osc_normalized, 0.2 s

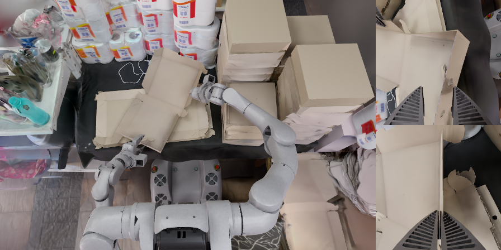R 662 -51 100, 45 33 -83, -18 -88 -45, 2. L 398 219 84, 65 -26 -72, -71 12 -69, 55. Camera -4 -19 1359, 36 0 -93, -3 -100 -1

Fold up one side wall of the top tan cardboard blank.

[0.001, 0.001, 0.002, 0.000, 0.000, 0.000, 1.00, 0.034, -0.010, 0.015, 0.005, 0.004, 0.001, 0.07]
